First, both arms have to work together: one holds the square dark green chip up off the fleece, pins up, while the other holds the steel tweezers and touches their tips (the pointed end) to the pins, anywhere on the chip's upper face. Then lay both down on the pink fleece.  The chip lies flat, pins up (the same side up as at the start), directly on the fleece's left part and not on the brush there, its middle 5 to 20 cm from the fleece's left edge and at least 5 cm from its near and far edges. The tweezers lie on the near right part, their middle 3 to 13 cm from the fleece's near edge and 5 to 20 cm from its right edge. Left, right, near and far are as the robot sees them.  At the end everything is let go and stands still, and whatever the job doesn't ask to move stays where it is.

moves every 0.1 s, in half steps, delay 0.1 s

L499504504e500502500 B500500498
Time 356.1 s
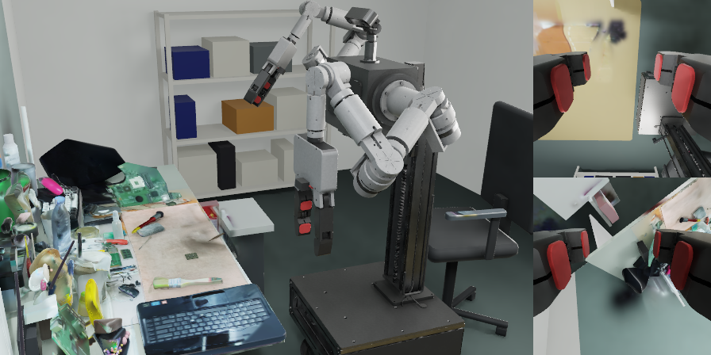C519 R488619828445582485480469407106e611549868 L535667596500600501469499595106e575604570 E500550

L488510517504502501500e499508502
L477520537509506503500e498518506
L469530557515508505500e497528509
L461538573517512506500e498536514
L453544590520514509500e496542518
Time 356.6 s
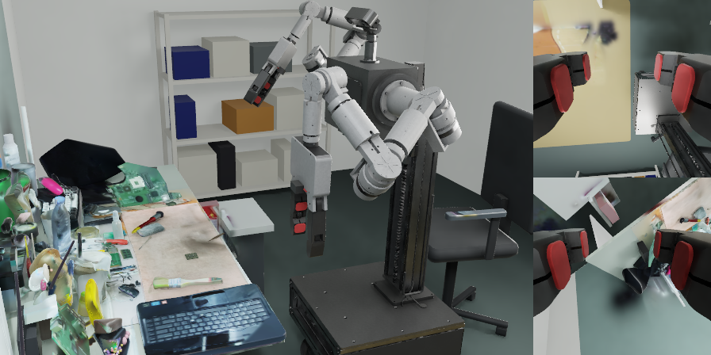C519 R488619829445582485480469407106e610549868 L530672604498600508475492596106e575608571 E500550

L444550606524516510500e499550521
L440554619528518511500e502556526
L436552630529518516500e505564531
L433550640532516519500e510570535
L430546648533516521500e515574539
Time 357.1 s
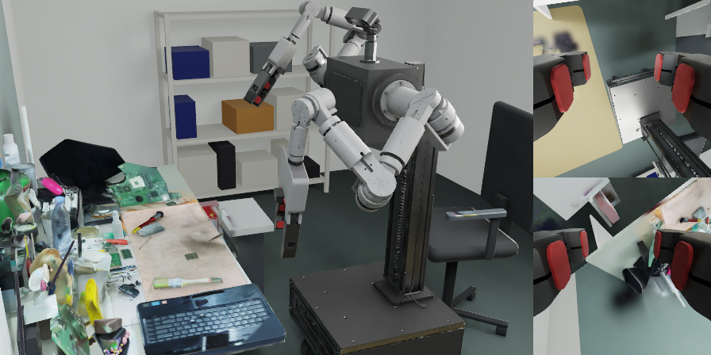C519 R488619829445582485480469407106e611549868 L515685634490594531494468595106e575622578 E500550

L429540651532516523500e517574544
L425534652534514526500e524576550
L424528648534512530500e532578555
L424520641531508533500e540580557
L423512632529504535500e546576564
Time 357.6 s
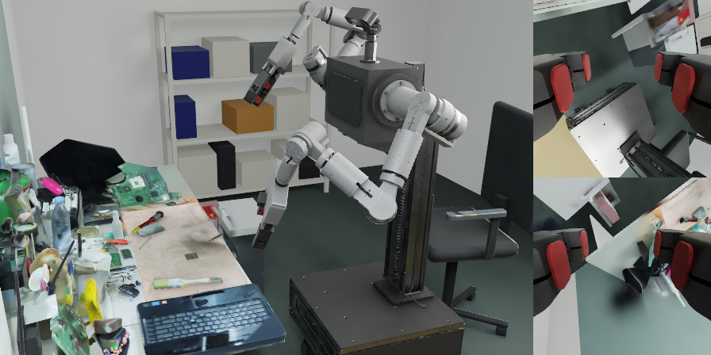C519 R488619829445582485480469407106e611549868 L496693674475577559519444580106e581641591 E500550

L423504620528500537500e551572567
L426500604525496540500e562568569
L426496585520490540500e569562573
L428494565517486539500e572554576
L434492546512482540500e576546578
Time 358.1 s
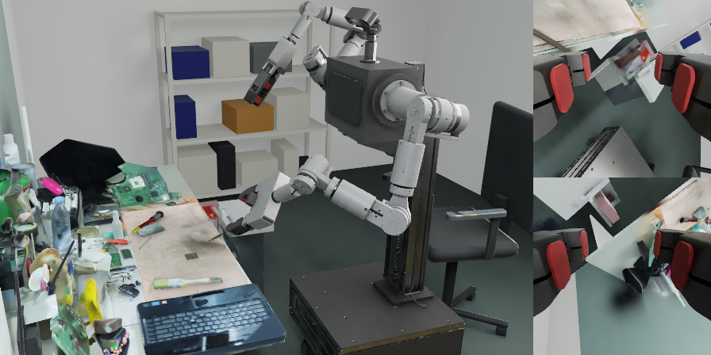C519 R488619829445582485479469407106e611549868 L476693701451549572539438568106e595658609 E500550

L441492525508478539500e579538579
L448494504505474537500e581530579
L456498486499472535500e581522579
L468500469494470532500e579512579
L479502455491466528500e578504576
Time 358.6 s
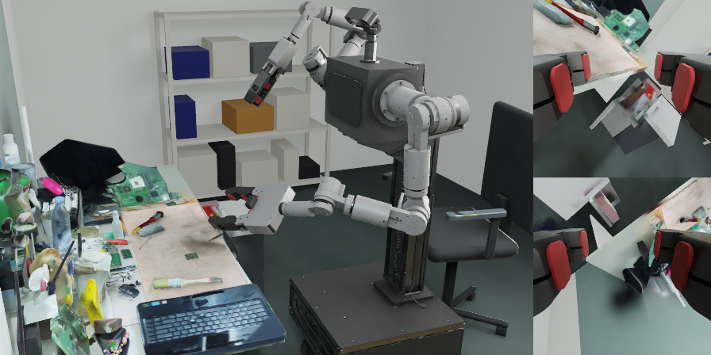C519 R488619829445582485479469407106e611549868 L463690705425524561545451575106e615667629 E500550

L490504442487466525500e577496574
L500508435484466522500e571490572
L509510427481466519500e568484569
L521510423478466516500e564480563
L529508423479468512500e558476559
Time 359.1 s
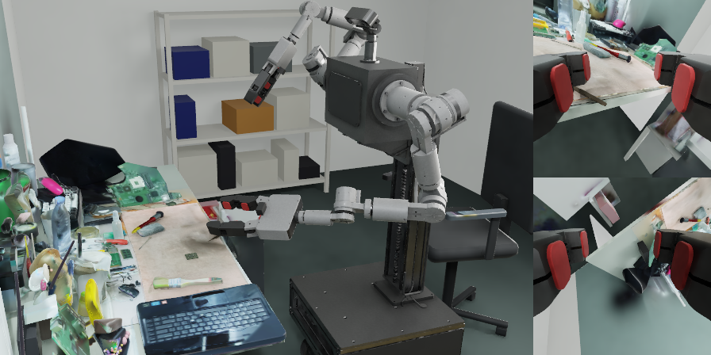C519 R488619829445582485479469407106e611549868 L462691689406512533528472592106e634665647 E500550

L536508423478468510500e554474554
L541508427479470506500e548472554
L543506434480474504500e541472547
L541506438480478502500e534474538
L541502446480480502500e529476533
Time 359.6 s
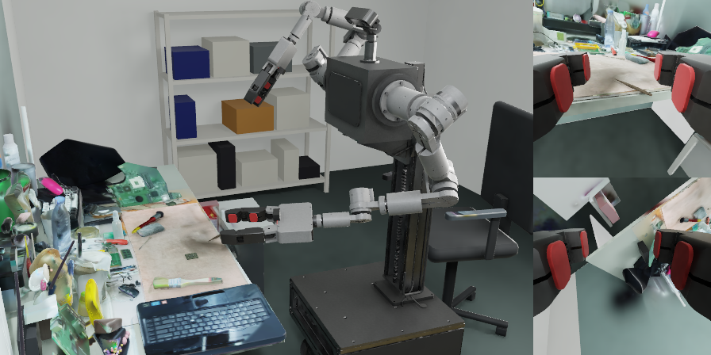C519 R488619829445582485479469407106e611549868 L471692671401509505504493600106e646658660 E500550

L538502456485482501500e523478526
L531502464489486501500e518482521
L521502475492492499500e512488514
L513500485494494500500e506494508
L506502494e503498503
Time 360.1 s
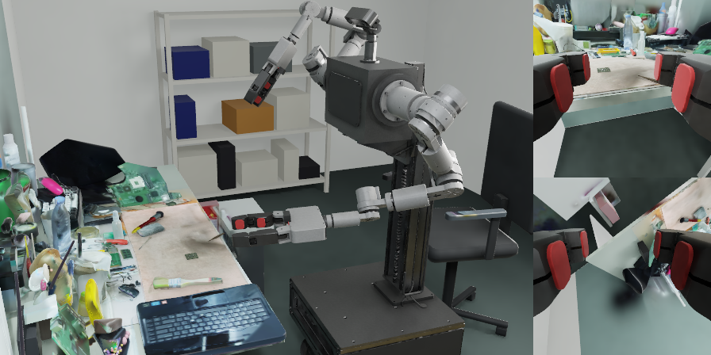C519 R488619829445582485479469407106e611549868 L478693662401508492493505600106e651654666 E500550

L501502496
hold
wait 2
R499500497e497500501
R496502494498498499500e491500508
R492504487496496499500e482498517
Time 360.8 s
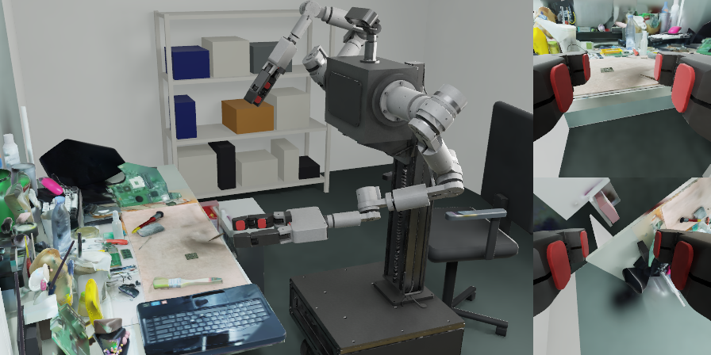C519 R488619828445582485480469407106e610549869 L479693661401508491491506599106e651653667 E500550

R486504479494494498500e472496527
R480506470490492497500e462496534
R476508463489490496500e451498541
R476510458487488496500e443502546
R474514451483488494500e433506550
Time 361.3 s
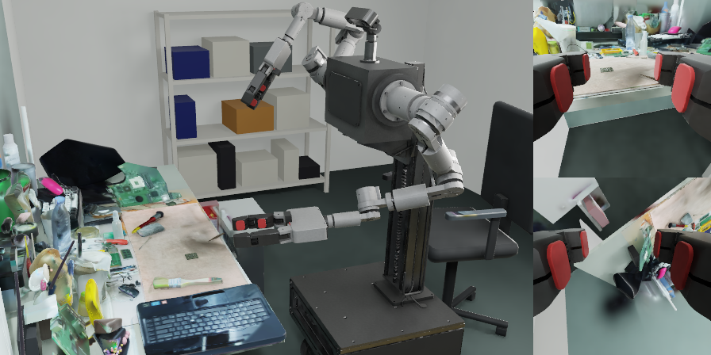C519 R484620822448582475486463408106e601548877 L479693661401508491491506599106e651653667 E500550

R470516444480488491500e424510553
R470520438478488491500e415514554
R470524431476490490500e411526553
R470524425474490489500e405538551
R473530422471490486500e400548547
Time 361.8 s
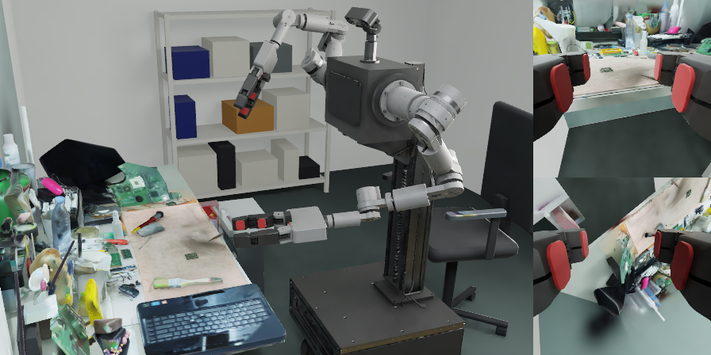C519 R476625806458578455491447416106e581553890 L479693661401508491491506599106e651653667 E500550

R475532416468492483500e400560543
R476536412466494483500e402572535
R477542410464496480500e407586528
R479542409463498477500e412598520
R483548410464502476500e421610510
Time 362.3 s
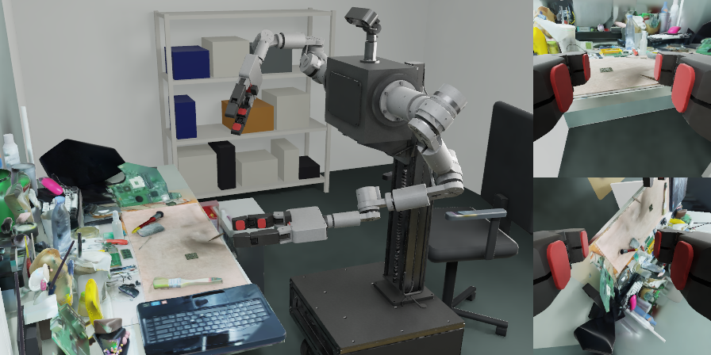C519 R469634785472567431486426434106e557571899 L479693661401508491491506599106e651653667 E500550

R487552410462504473500e437620500
R492552409461506471500e448626491
R496556410462510469500e464632482
R497560413464512467500e480636470
R503564415465514465500e496634461
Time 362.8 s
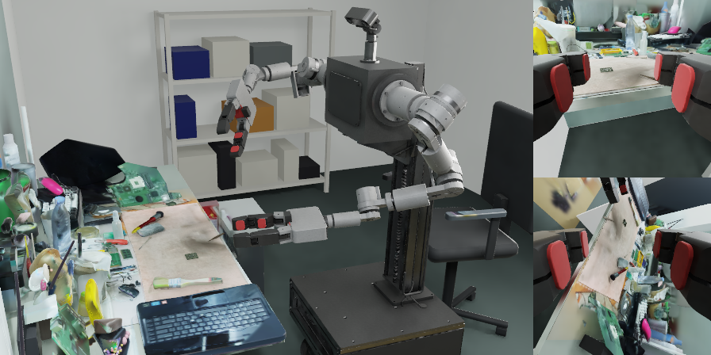C519 R466648762482546413462415463106e543602898 L479693661401508491491506599106e651653667 E500550

R506564416466516464500e512630451
R512566418466518462500e527626444
R516566419469518460500e542618436
R521566423469518460500e553608429
R525566424471520459500e564596426
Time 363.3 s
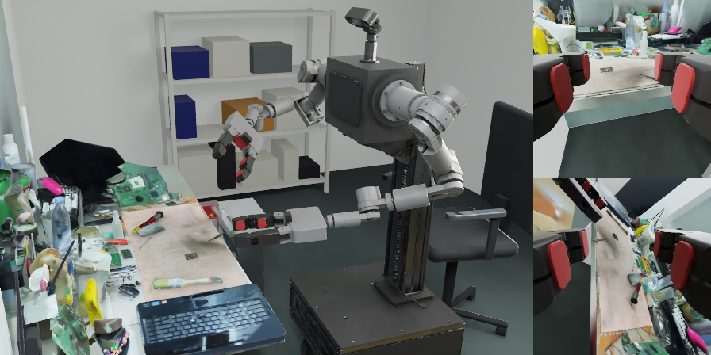C519 R469665740479525405432427495106e549634884 L479693661401508491491506599106e651653667 E500550

R528564427475520460500e572582423
R531560430477518461500e577570420
R535556433479518462500e579558419
R538552437481518462500e583544420
R539548439482518465500e581532421
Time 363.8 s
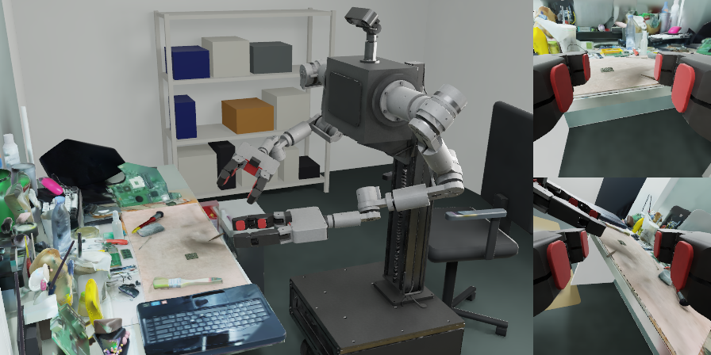C519 R477680722470514406413456521106e566653864 L479693661401508491491506599106e651653667 E500550

R536542442484518465500e577522424
R535536446485516468500e570512428
R533532452487514470500e564506435
R531526457488512473500e555500440
R527522463490512478500e548496449
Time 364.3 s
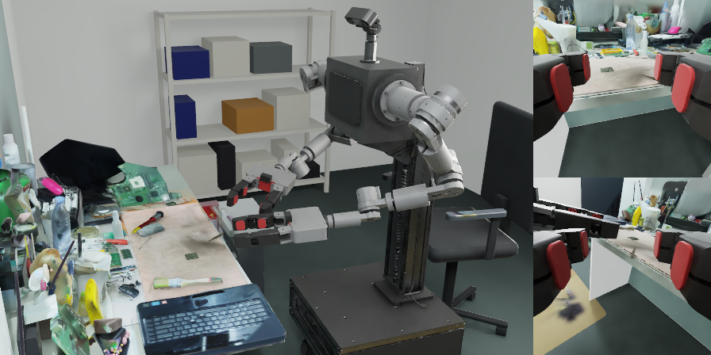C519 R486690708460511409409486538106e584658846 L479693661401508491491506599106e651653667 E500550

R523516470494510481500e542494457
R516514476495508484500e531494464
R512510483495504490500e521496473
R508506490497502495500e511498485
R503502497e506498496
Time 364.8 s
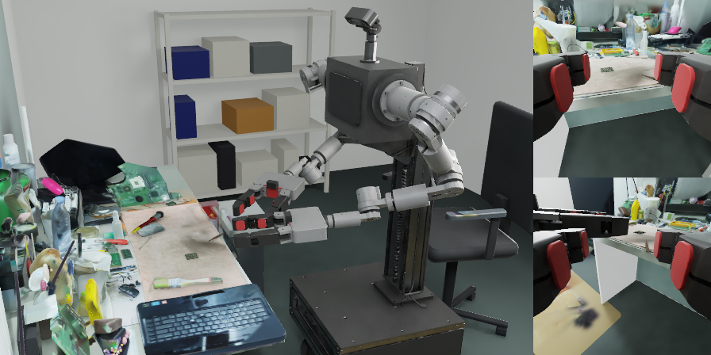C519 R490694702456512411410500544106e593657837 L479693661401508491491506599106e651653667 E500550

hold
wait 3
B505500500
B510500500
B515500500
B519500500
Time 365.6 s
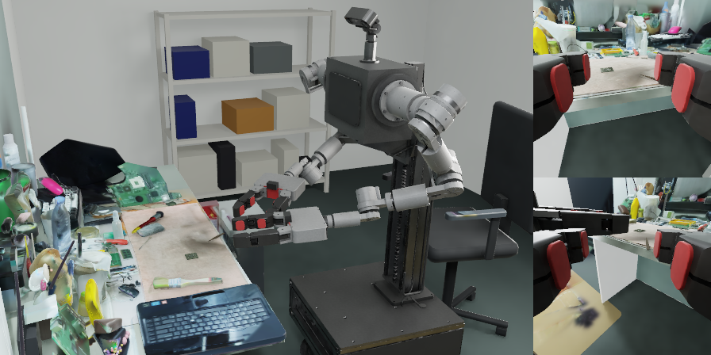C519 R490695702456513411411501545106e592657836 L478693661401508491491506599106e650653666 E500550

B520500500
B521500500
B521500500
B521500500
B521500500
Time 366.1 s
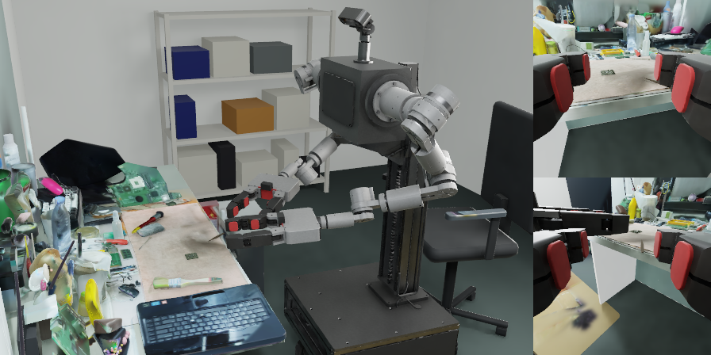C519 R484695700456513411411501545106e587657834 L473693659401508491491506599106e645653665 E500550

B521500500
B521500500
B520500500
B520500500
B520500500
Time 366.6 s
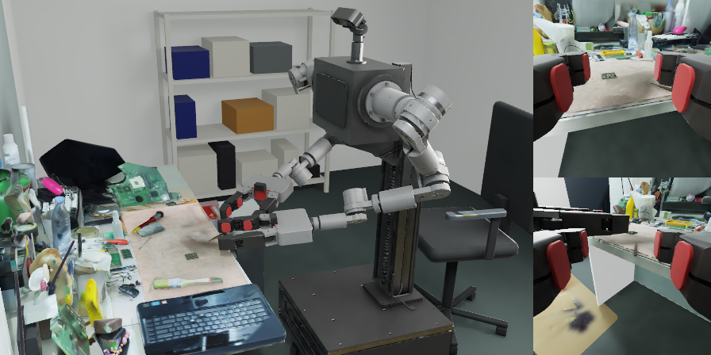C519 R478695698456513411411501545106e581657832 L467693657401508491491506599106e639653663 E500550

B521500500
B521500500
B521500500
B521500500
B521500500
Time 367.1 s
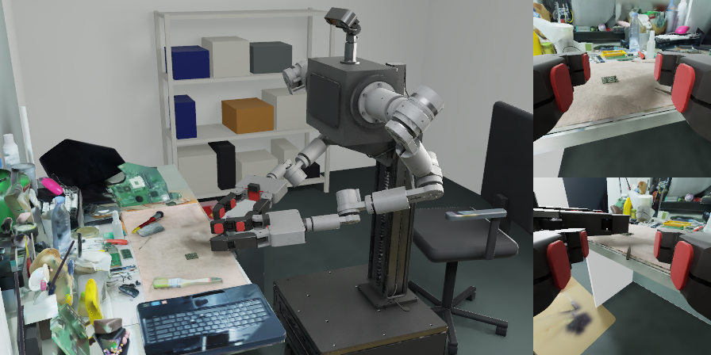C519 R472695696456513411411501545106e575657830 L461693655401508491491506599106e633653661 E500550

B521500500
B521500500
B521500500
B520500500
B520500500
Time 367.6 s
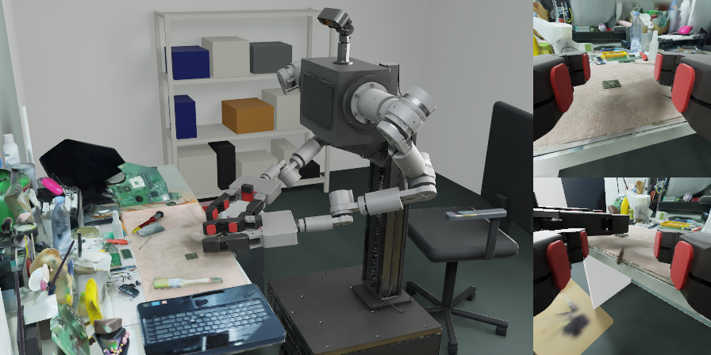C519 R466695694456513411411501545106e569657828 L454693653401508491491506599106e627653659 E500550

B520500500
B521500500
B521500500
B521500500
B521500500
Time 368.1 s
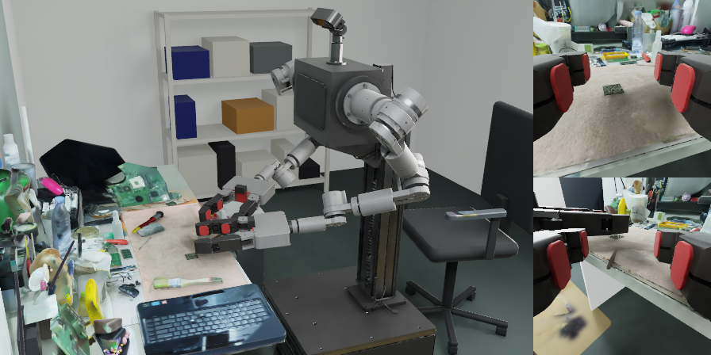C519 R460695692456513411411501545106e563657826 L449693651401508491491506599106e621653657 E500550

B521500500
B521500500
B521500500
B516500500
B510500500
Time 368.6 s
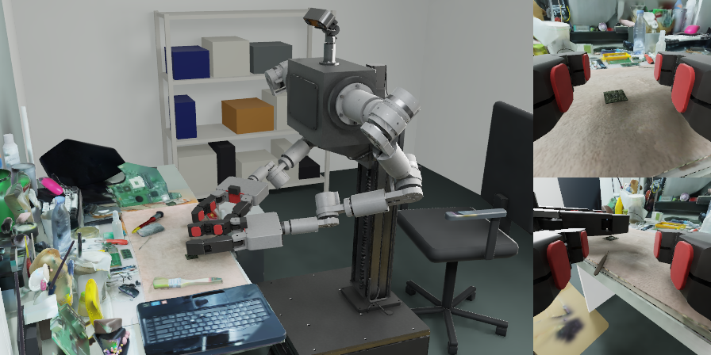C519 R454695690456513411411501545106e557657825 L442693649401508491491506599106e615653655 E500550

B506500500
hold
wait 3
L501502498
L501504498
L501504498
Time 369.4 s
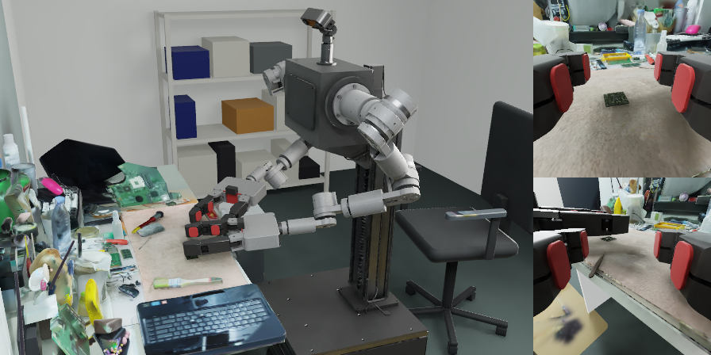C519 R453695689456513411411501545106e555657824 L441693649401508491491506599106e613654654 E500550

L501504498e503510478
L501504498e502512473
L501506498
L501504498
hold
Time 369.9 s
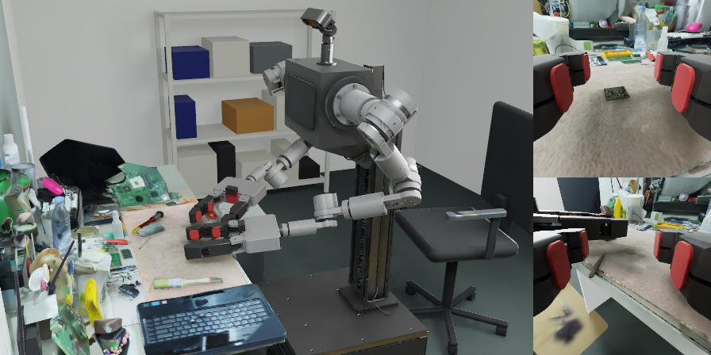C519 R453695689456513411411501545106e555657824 L441695648401509490491505599106e614655650 E500550

L501504498
L501506498e501512473
L501504498e502512469
L501506498
L501506498
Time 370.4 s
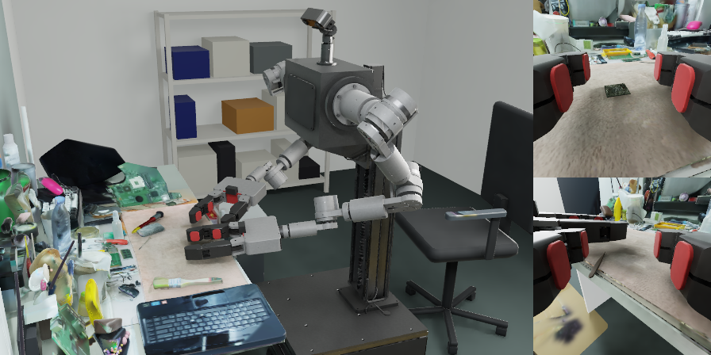C519 R453695689456513411411501545106e555657824 L442696648401509491491505599106e613657646 E500550

L501504498
L501504498
L501504498e501510473
L501504498e498512468
L503506499
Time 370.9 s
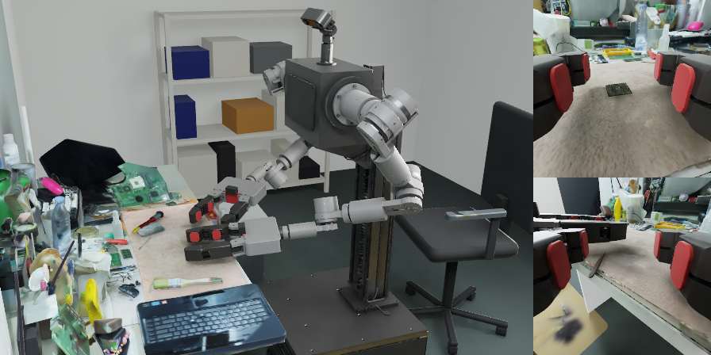C519 R453695689456513411411501545106e555657824 L442697647401509491491505599106e613658644 E500550

L501504498
L501504498
L501506498e497508476
L501506498e497510472
L501504498
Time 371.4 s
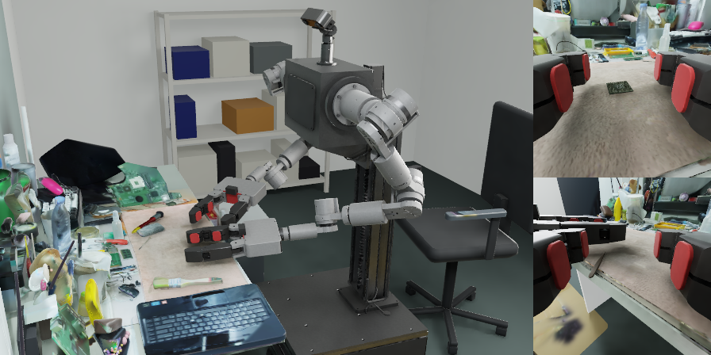C519 R453695689456513411411501545106e555657824 L442698647401509490491505599106e612660640 E500550

L501504498
L501504498
L501504498
L501504498e495508475
L501504498e494508473
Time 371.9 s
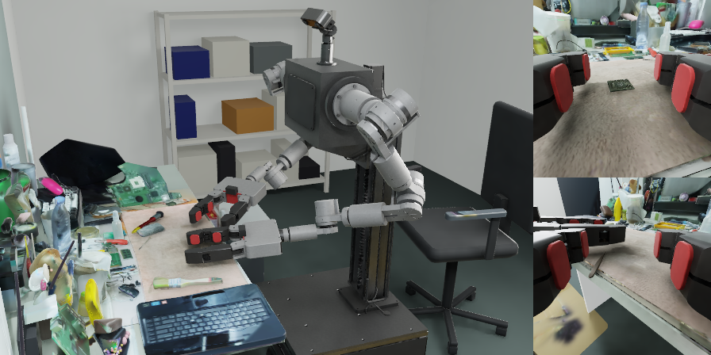C519 R453695689456513411411501545106e555657824 L442699647401509490491505599106e612661637 E500550

L501506496
L501506498
L501504498
L501504498
Le495506482
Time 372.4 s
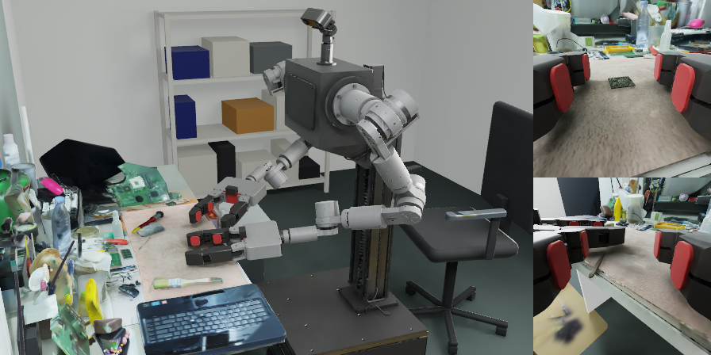C519 R453695689456513411411501545106e555657824 L442700646401509490491505599106e611662633 E500550

L501504498e494506479
L501506498
L501506498
L501504498
L501504498
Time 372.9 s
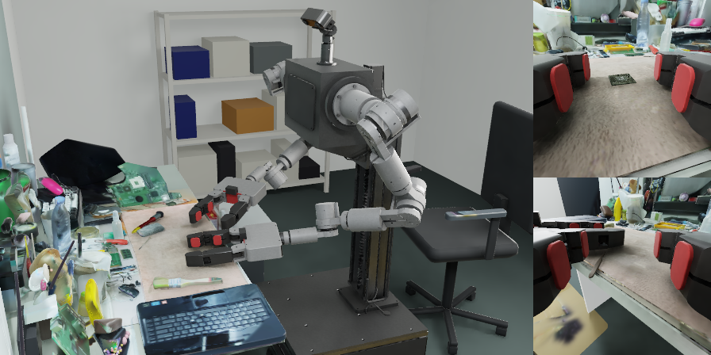C519 R453695689456513411411501545106e555657824 L443701646401509490491505599106e610663631 E500550

L501504498
L500504500e495504484
L500504500e493504483
L501506498
L501506498
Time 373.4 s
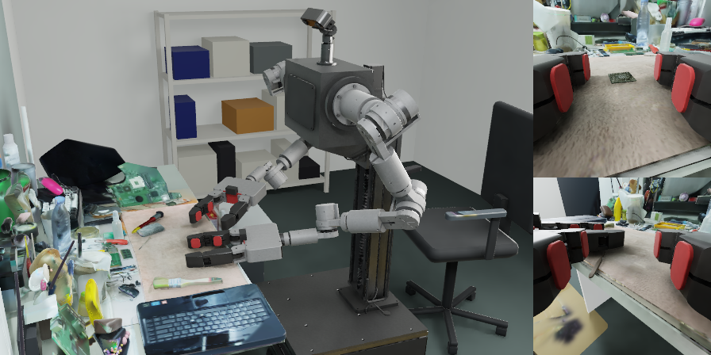C519 R453695689456513411411501545106e555657824 L443702646401508491491505599106e608663629 E500550

L500506500
L500506500
L500500500
hold
hold
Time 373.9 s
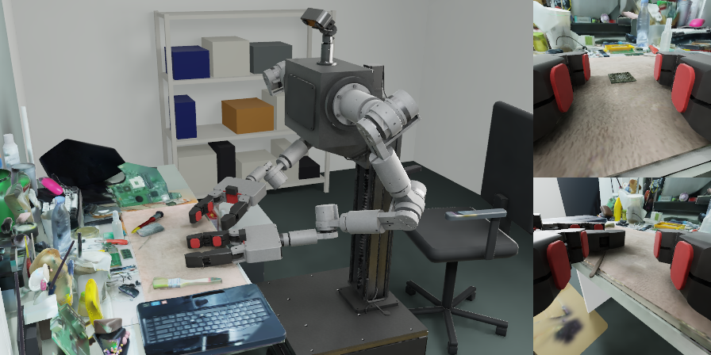C519 R453695689456513411411501545106e555657824 L442702646401508490491505599106e608664628 E500550

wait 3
L500502500500500500474
L500502500500500500474
L500500500500500500490
L500502500500500500473
L500502500500500500483
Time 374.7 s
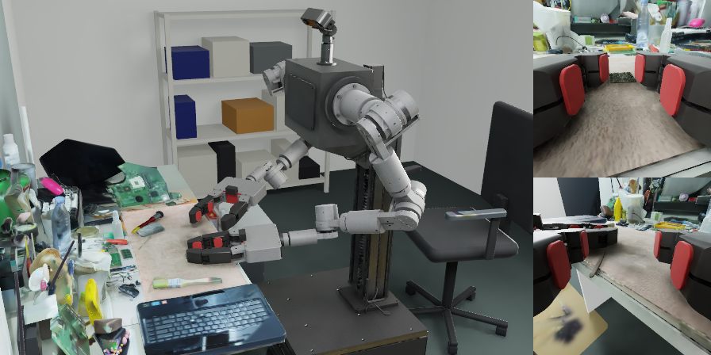C519 R453695689456513411411501545106e555657824 L442702646401508490491505599052e608664628 E500550

L500502500500500500478
L500502500500500500471
L500502500502500501485
L500504500e494504487
hold
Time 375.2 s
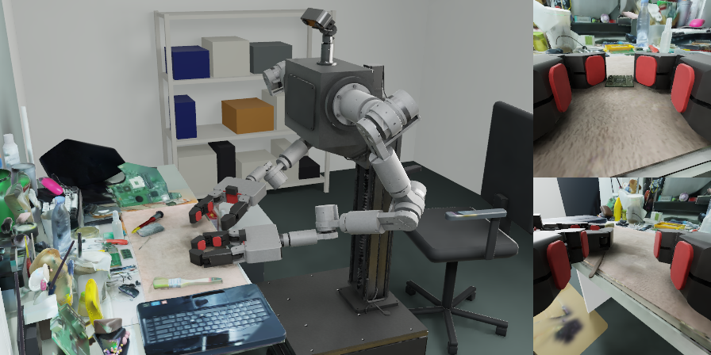C519 R453695689456513411411501545106e555657824 L442702646401508490491505599010e607664628 E500550

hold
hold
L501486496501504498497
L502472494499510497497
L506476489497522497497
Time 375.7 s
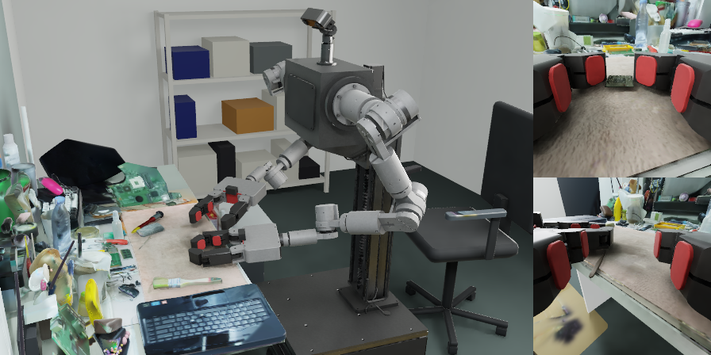C519 R453695689456513411411501545106e555657824 L442700646401508493493504600010e608663623 E500550

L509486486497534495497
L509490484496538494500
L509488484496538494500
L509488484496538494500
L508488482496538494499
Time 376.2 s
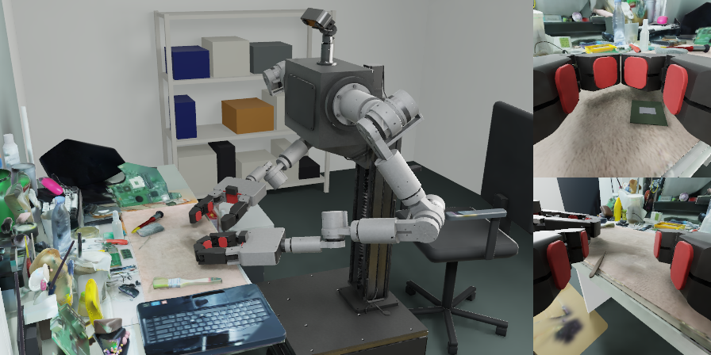C519 R453695689456513411411501545106e555657824 L445698642403513522523507597001e613659598 E500550

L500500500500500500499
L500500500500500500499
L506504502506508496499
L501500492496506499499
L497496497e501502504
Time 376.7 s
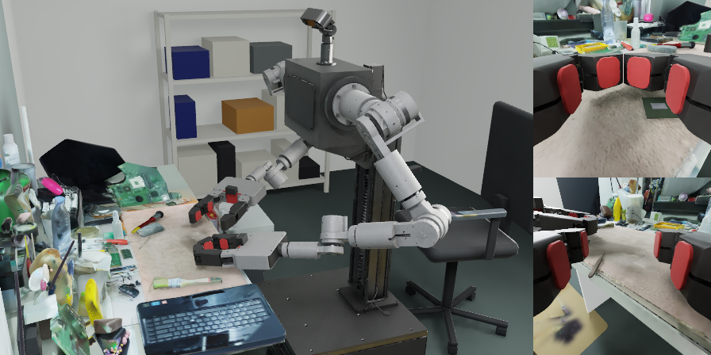C519 R452695689456513411411501545106e555657824 L445696640407515532534507594001e608653580 E500550

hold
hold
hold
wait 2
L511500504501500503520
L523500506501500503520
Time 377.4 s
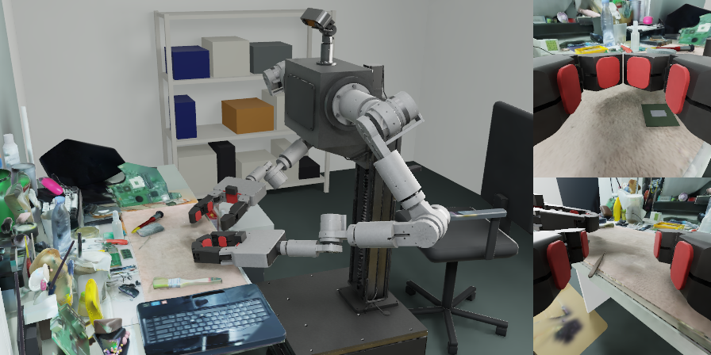C519 R452695689456513411411501545106e555657824 L445695641407514532534507594002e608653580 E500550

L522500505501500503519
L522500505501498503517
L523498507501500503523
L523500507501500503505
L521500507499500502526
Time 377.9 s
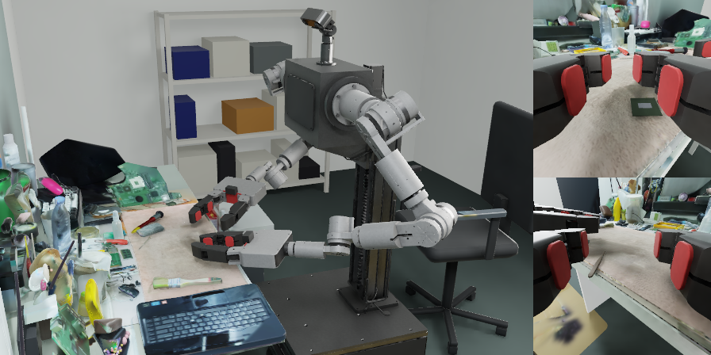C519 R452695689455513411411501545106e555657824 L451695642406512532533506594045e609651577 E500550

L519500506499500502519
L517500506502500501505
L514500502
L514500502501500503521
L513500504501500503534
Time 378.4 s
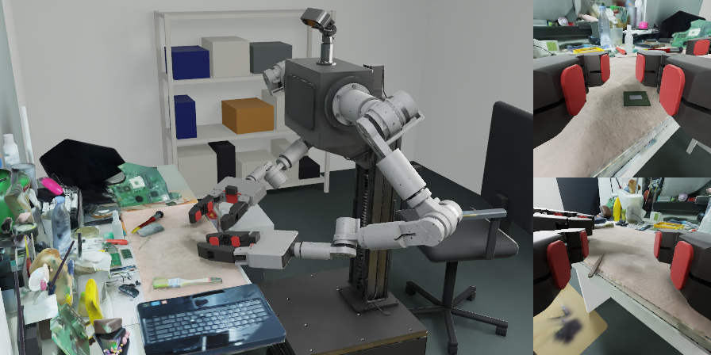C519 R452695689455513411411501545106e555657824 L455695644406510532533506594065e611650577 E500550

L511500504500500500505
L511500504
L510500503
L510502503499500502500
L506500502
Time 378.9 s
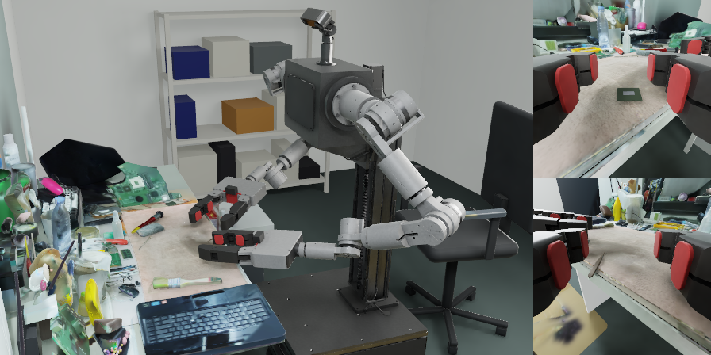C519 R452695689455513411411501545106e555657824 L458695645406510532533505594081e612649576 E500550

L506500502502500501530
L506500502502500501519
L506500502500500500507
L506500502
L506502500
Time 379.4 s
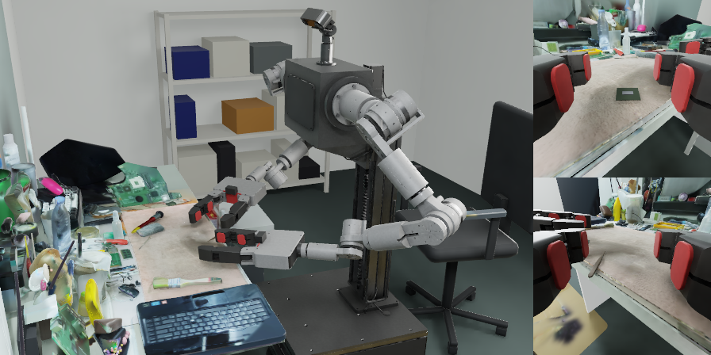C519 R452695689455513411411501545106e555657824 L459695645406509532533505594106e612649576 E500550

L506500502
L506500502
L504500501
L504500501501500503500
L506500502
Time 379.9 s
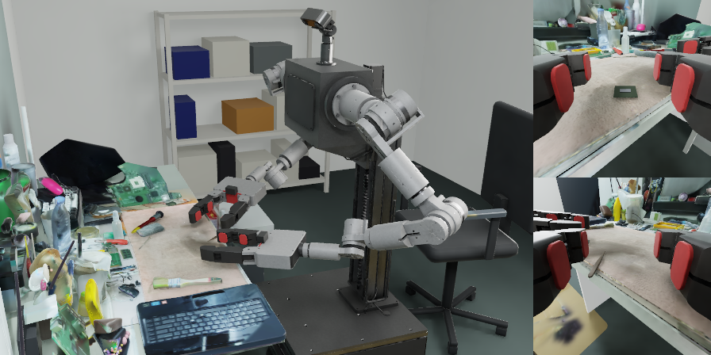C519 R452695689455513411411501545106e555657824 L461695645406509532533505594106e613648576 E500550

L504500501
L504500501
L504500499
L504500499
hold
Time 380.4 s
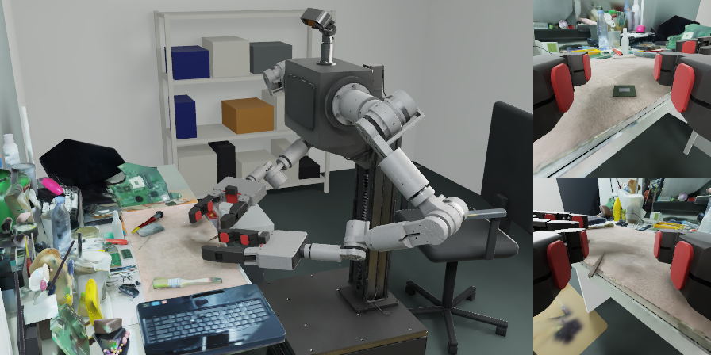C519 R452695689455513411411501545106e555657824 L462695646406508532533505594106e613648576 E500550

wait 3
L500502500
L501506503
L501504503
L500506500
L500506500
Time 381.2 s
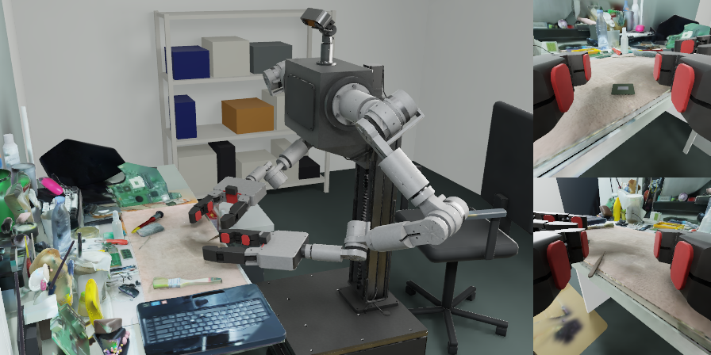C519 R452695689455513411411501545106e555657824 L463696646406508532533505594106e613648576 E500550

L500506500
L500504500
L500504500
L500504500
L500504500
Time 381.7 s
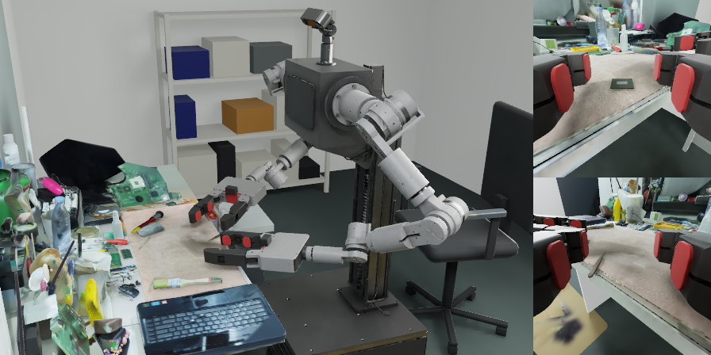C519 R452695689455513411411501545106e555657824 L463698646406509533533505594106e613648576 E500550

L500504500
L500506500
L499506502
L499506502
L502506501
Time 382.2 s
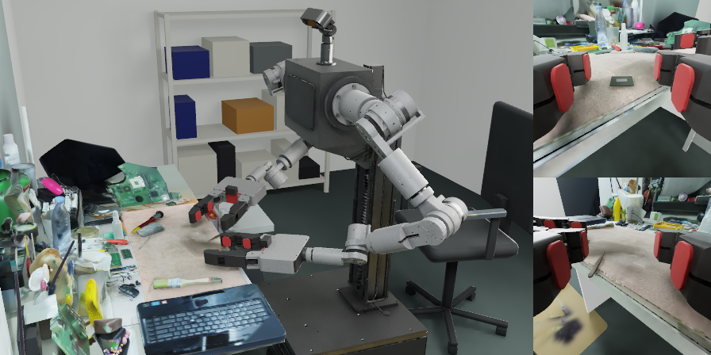C519 R452695689455513411411501545106e555657824 L463699646406509533533505594106e612649576 E500550

L500504500
L500504500
L500504500
L500506500
L500506500
